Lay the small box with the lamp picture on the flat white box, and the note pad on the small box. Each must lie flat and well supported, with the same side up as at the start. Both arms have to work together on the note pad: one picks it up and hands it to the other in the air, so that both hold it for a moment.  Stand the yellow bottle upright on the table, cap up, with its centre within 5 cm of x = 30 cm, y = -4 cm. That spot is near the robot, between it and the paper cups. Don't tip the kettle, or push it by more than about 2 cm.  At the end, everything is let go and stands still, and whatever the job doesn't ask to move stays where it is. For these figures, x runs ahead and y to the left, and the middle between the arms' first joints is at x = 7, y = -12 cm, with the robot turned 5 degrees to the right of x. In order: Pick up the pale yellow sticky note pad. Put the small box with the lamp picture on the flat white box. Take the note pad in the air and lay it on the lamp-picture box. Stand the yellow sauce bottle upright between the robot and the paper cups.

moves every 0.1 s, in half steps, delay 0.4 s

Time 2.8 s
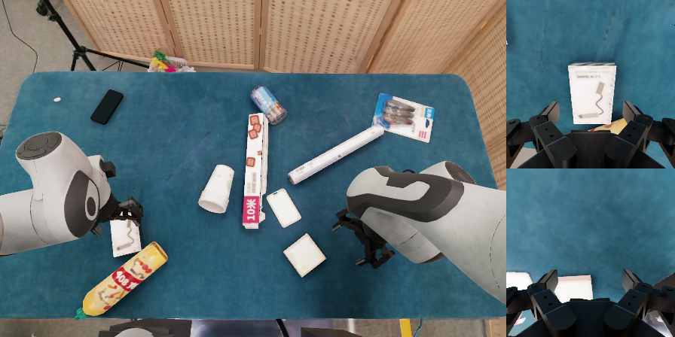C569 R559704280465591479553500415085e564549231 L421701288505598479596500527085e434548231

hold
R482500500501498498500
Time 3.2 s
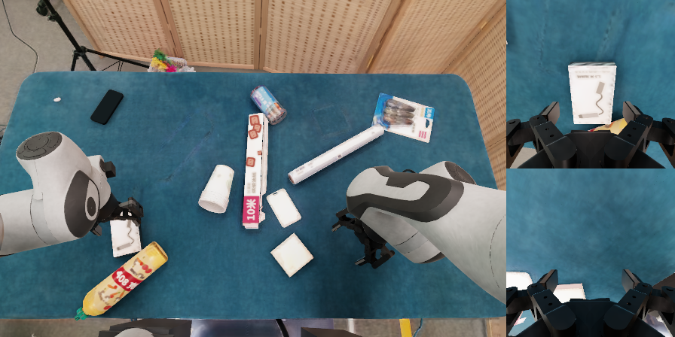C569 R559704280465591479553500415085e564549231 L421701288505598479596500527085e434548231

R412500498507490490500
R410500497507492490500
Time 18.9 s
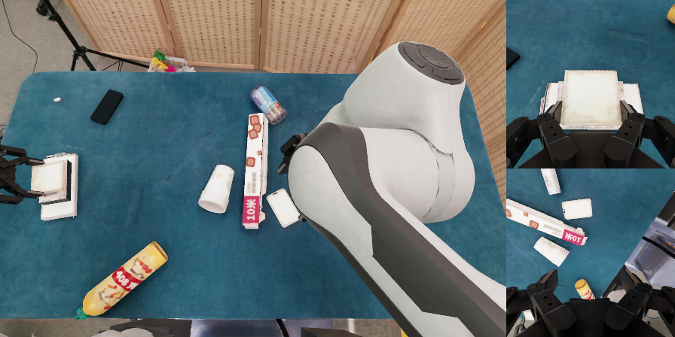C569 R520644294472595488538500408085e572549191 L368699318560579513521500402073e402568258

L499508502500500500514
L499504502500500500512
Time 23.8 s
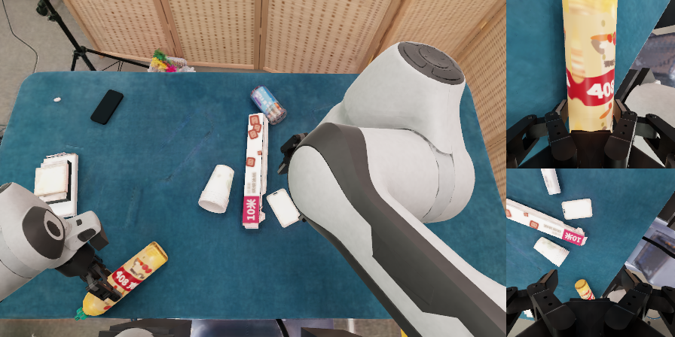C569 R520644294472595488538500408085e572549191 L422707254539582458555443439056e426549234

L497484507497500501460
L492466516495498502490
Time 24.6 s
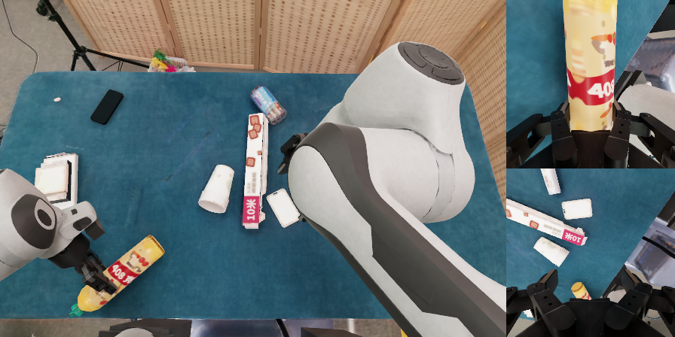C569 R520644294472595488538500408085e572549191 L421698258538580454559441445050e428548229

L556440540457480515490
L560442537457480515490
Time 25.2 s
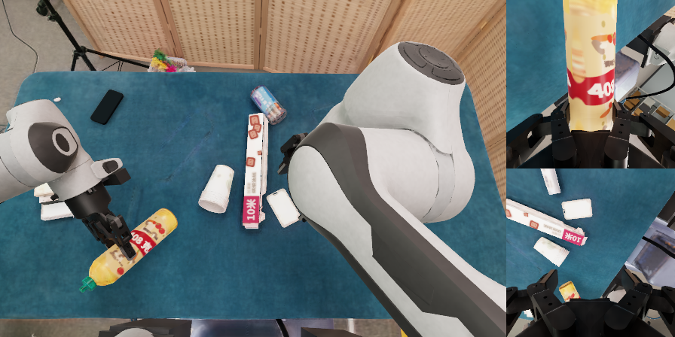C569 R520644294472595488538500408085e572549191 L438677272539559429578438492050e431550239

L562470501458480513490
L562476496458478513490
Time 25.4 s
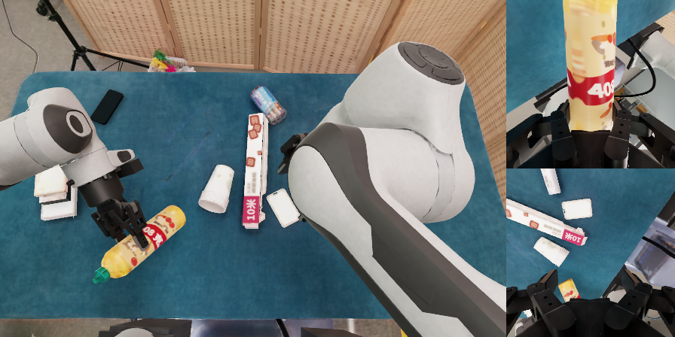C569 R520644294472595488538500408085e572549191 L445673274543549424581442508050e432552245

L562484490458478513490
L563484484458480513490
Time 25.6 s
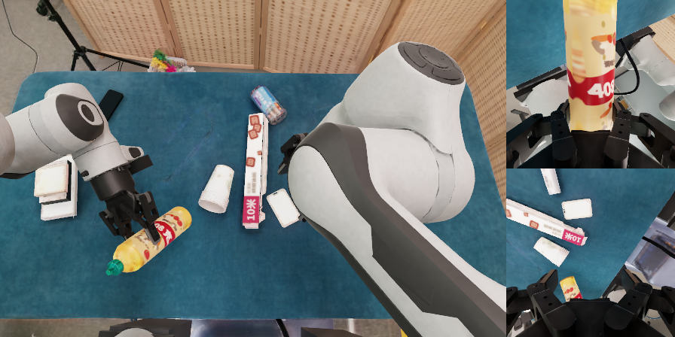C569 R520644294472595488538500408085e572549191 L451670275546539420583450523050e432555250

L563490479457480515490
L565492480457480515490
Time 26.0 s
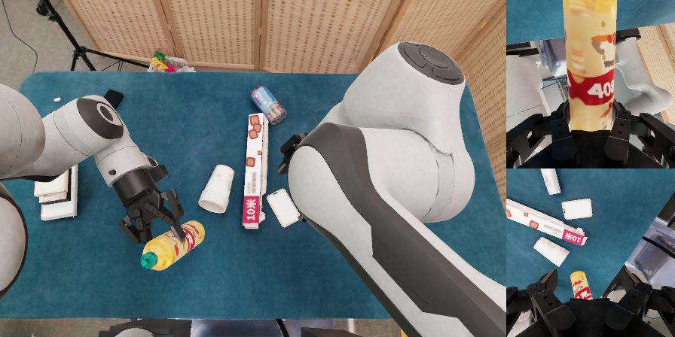C569 R520644294472595488538500408085e572549191 L463668273555522419582467547050e433558256

L521526499477488507490
L509524500487494505490
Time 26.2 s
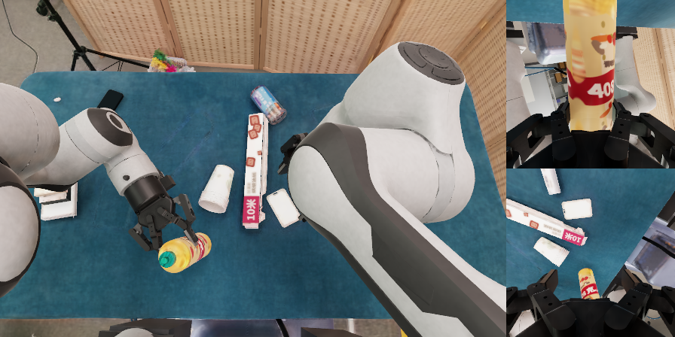C569 R520644294472595488538500408085e572549191 L470668270560513421580481557050e434560259

L500508504495498502490
L501494507
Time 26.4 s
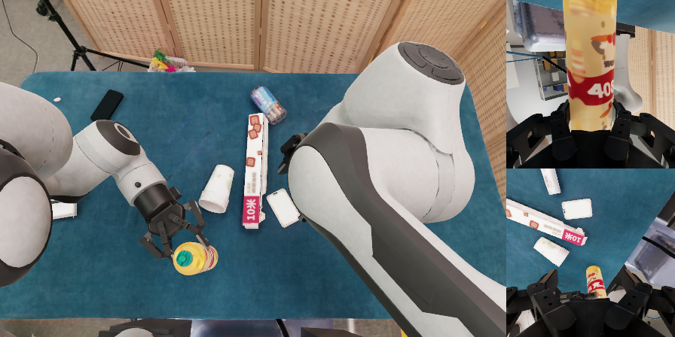C569 R520644294472595488538500408085e572549191 L476671268565503424576495565050e434563264

L500488504
L501488503
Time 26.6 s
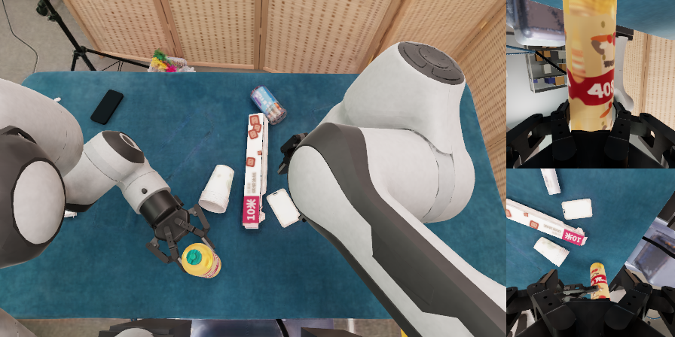C569 R520644294472595488538500408085e572549191 L477675267567501426574500567050e434566267

L499488502
L499488502
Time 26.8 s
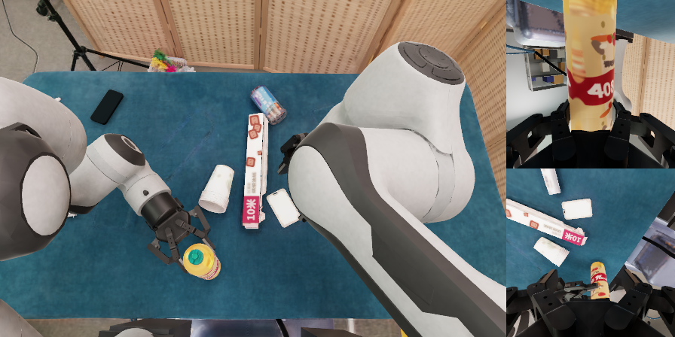C569 R520644294472595488538500408085e572549191 L477676268568501427573501568050e434566268

L499492502
L499496502
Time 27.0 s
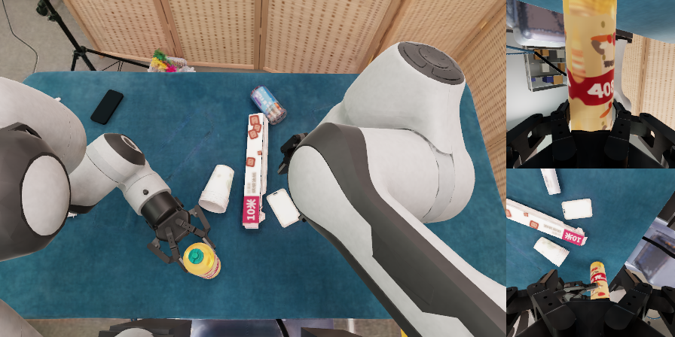C569 R520644294472595488538500408085e572549191 L477676268568501427573501568050e434566268

hold
hold
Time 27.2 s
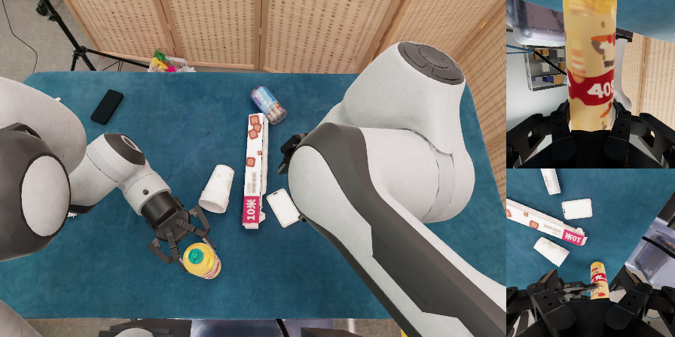C569 R520644294472595488538500408085e572549191 L477675268568500427573500568050e434566268

hold
hold
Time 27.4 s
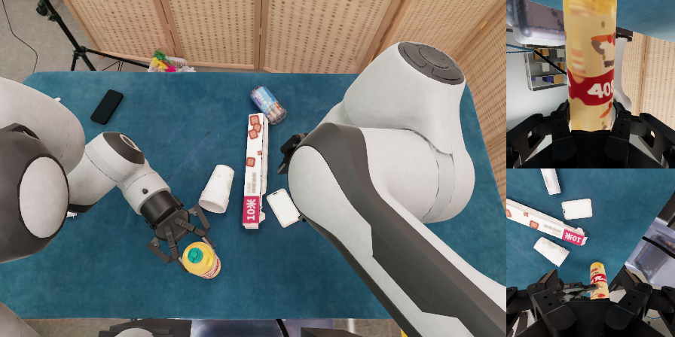C569 R520644294472595488538500408085e572549191 L477674268568500427573500568050e434566268

hold
L500508500
L500516500
L500520500
L500518500
L500516500
L500510500
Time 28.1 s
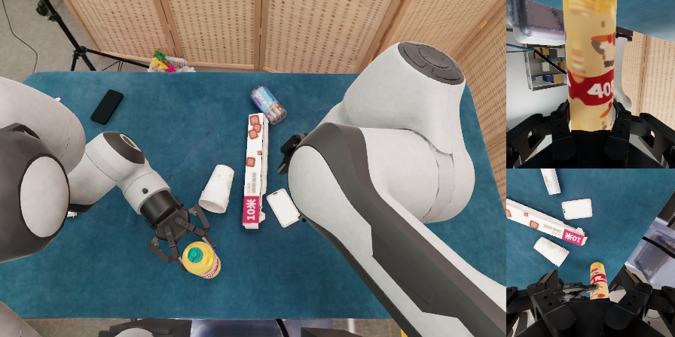C569 R520644294472595488538500408085e572549191 L477675268568500426574501568050e434566268

L500510500
L500510500
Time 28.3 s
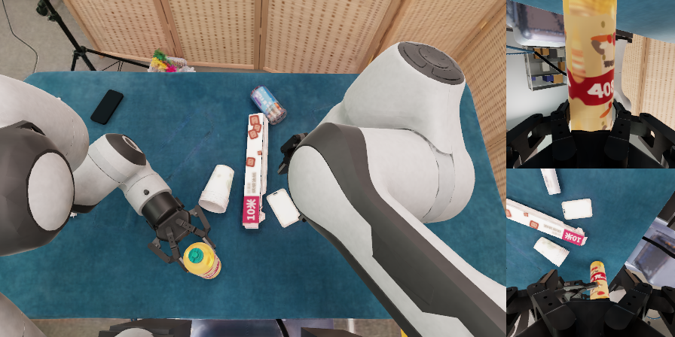C569 R520644294472595488538500408085e572549191 L477677268568500426574501568050e434568270

L500510500
L501506498
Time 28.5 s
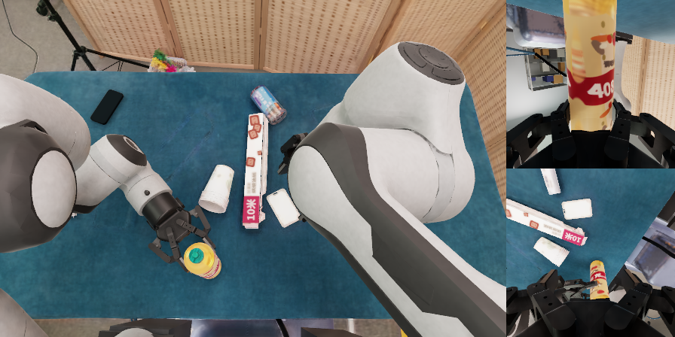C569 R520644294472595488538500408085e572549191 L477678268568500427573501568050e434568271

hold
hold
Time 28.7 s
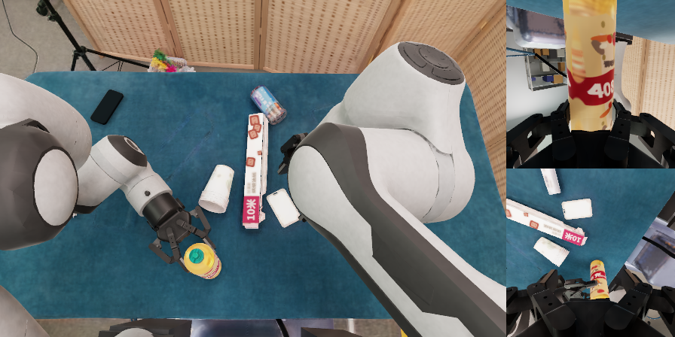C569 R520644294472595488538500408085e572549191 L477679268568500427573501568050e434569271

L500500500500500500535
L500500500500500500535
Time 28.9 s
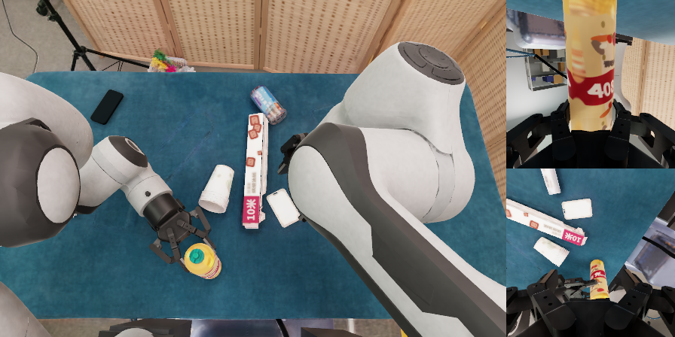C569 R520644294472595488538500408085e572549191 L477679268568500427573501568050e434570272

L500500500500500500535
L500502500500500500527
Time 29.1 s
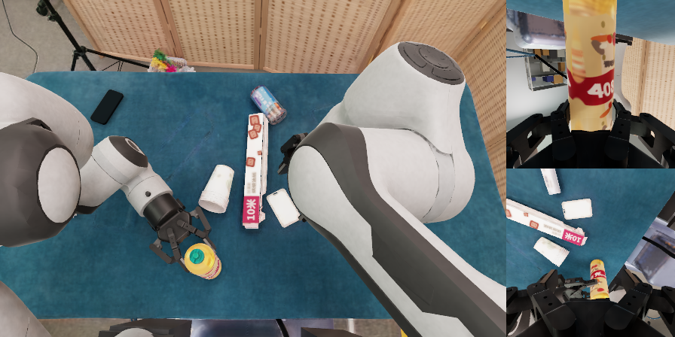C569 R520644294472595488538500408085e572549191 L477679268568500426574501568050e434570272

L500504500502500501518
L500504500500500500509
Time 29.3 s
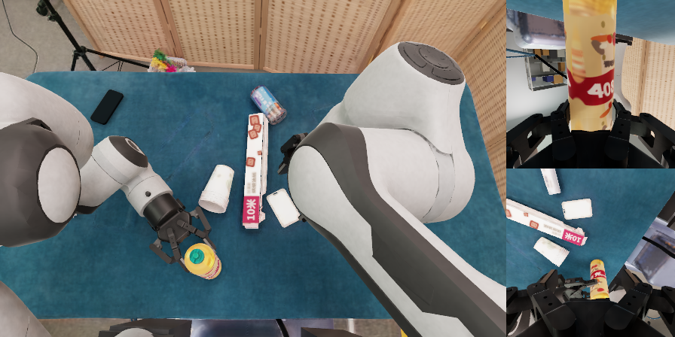C569 R520644294472595488538500408085e572549191 L477679268568500426574501568054e434570272

L490492511
L478482523
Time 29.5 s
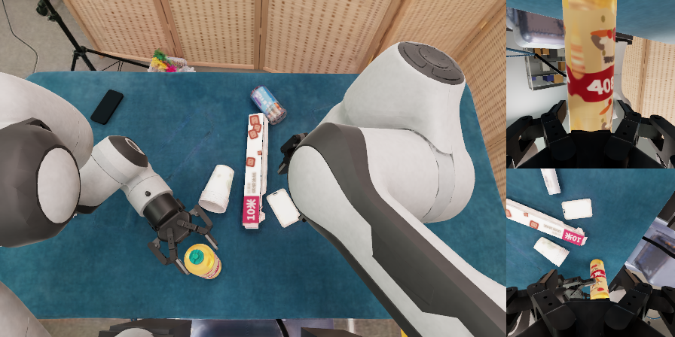C569 R520644294472595488538500408085e572549191 L477679268568499426574501568071e434570272

L459464545
L447454557
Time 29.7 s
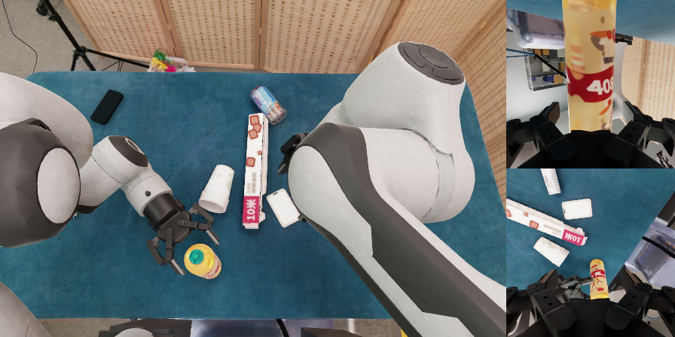C569 R520644294472595488538500408085e572549191 L477679268568500426574501568085e434570272

L446452558
L450456554
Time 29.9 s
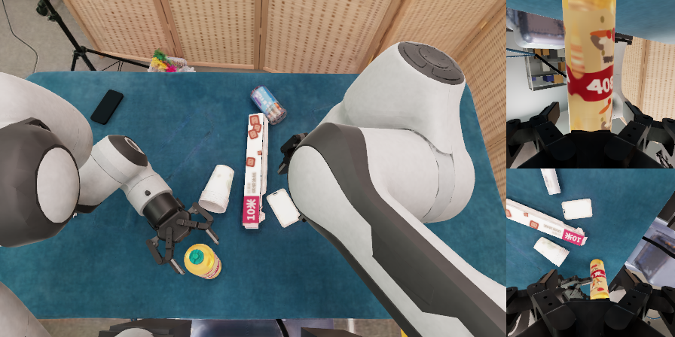C569 R520644294472595488538500408085e572549191 L475678270568499426574500568085e433569271

L468470536
L477480525
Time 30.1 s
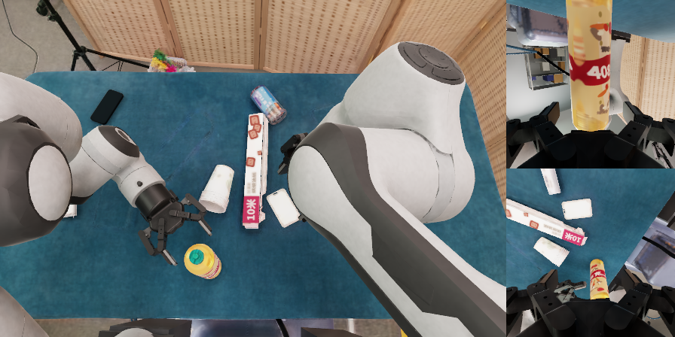C569 R520644294472595488538500408085e572549191 L471675274568500427573500568085e431569271

L491492509
L496498503
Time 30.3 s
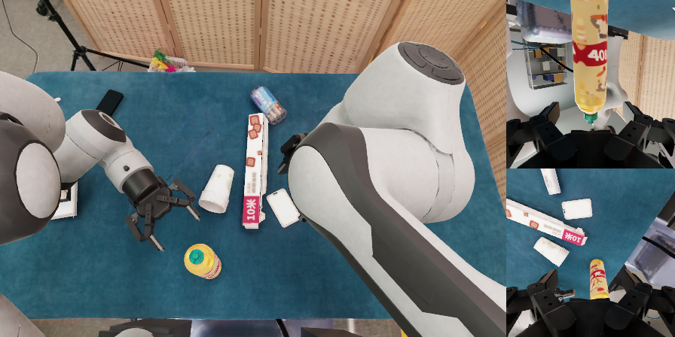C569 R520644294472595488538500408085e572549191 L464668282568500427573500568085e429568270

hold
hold
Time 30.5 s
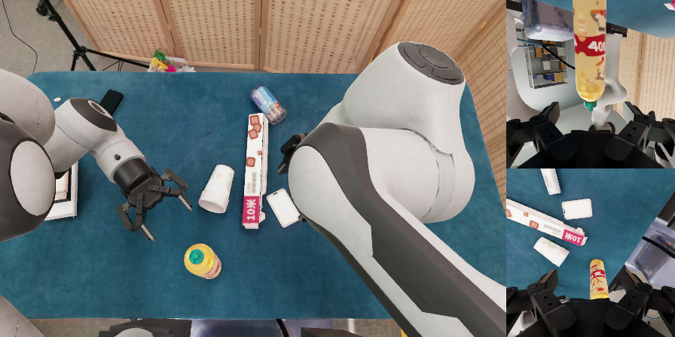C569 R520644294472595488538500408085e572549191 L462666284568500427573500568085e428568270

hold
hold
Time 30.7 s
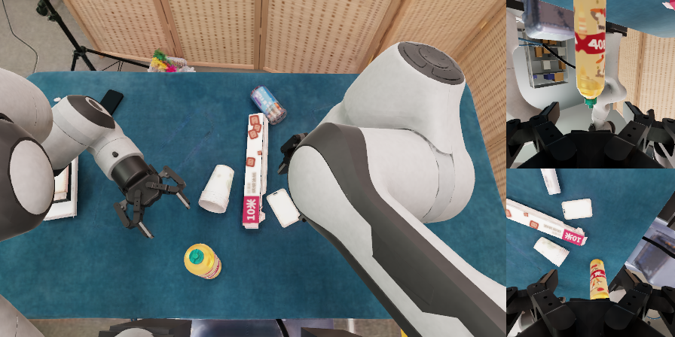C569 R520644294472595488538500408085e572549191 L462666285568500426574500568085e428569270

hold
hold
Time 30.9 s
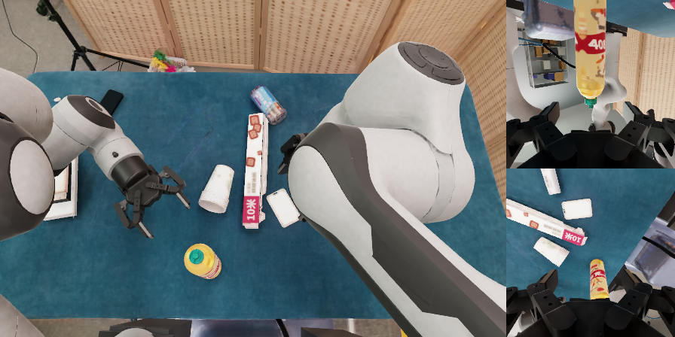C569 R520644294472595488538500408085e572549191 L462666285568499426574501568085e428569270

hold
hold
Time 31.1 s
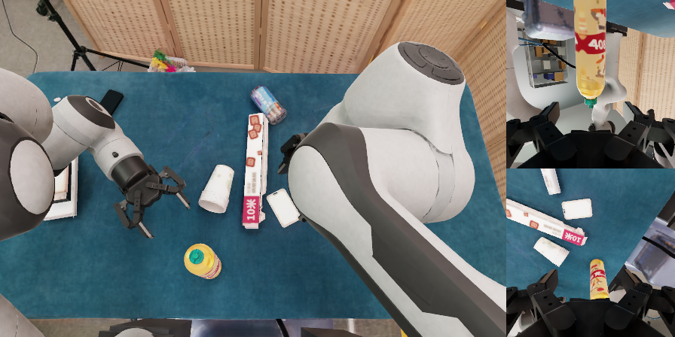C569 R520644294472595488538500408085e572549191 L462666285568499426574501568085e428569270

hold
hold
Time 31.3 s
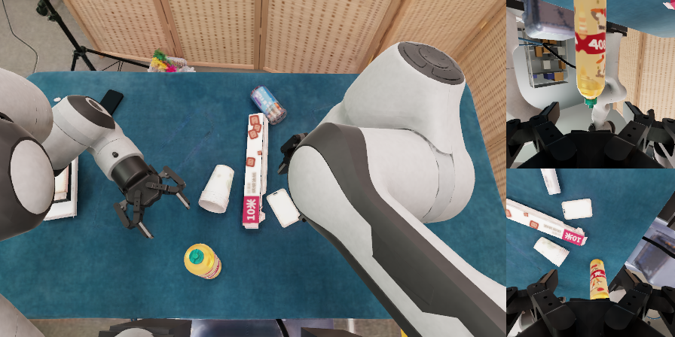C569 R520644294472595488538500408085e572549191 L461666285568499426574501568085e428569270

hold
hold
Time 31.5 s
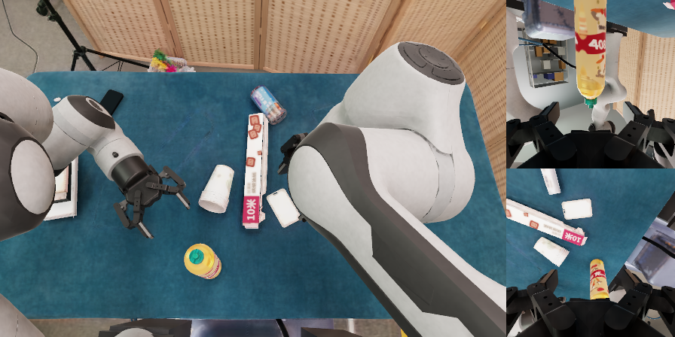C569 R520644294472595488538500408085e572549191 L461666285568499426574501568085e428569270

hold
hold
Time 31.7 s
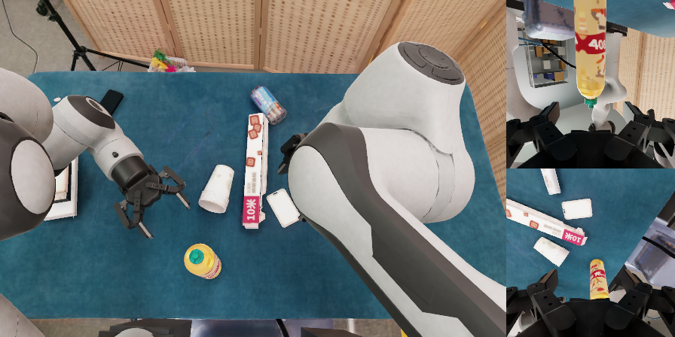C569 R520644294472595488538500408085e572549191 L461666285568499426574501568085e428569270

done
